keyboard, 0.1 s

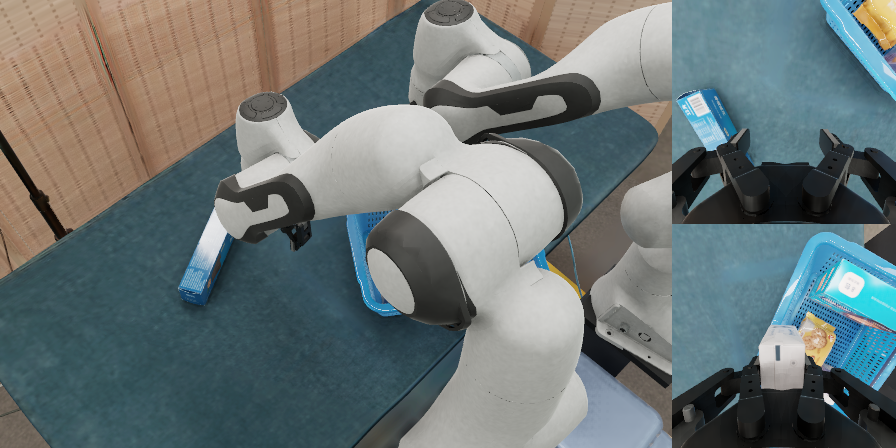R 164 955 784, 1 100 0, 56 -1 -83, 38. L -106 1025 668, -1 100 0, 80 1 -60, 78. Camera 1174, 0 83 56, 100 0 0

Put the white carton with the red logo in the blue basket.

R> d12 f2 s22 e5 x10 L> a23 f9 w5 q5
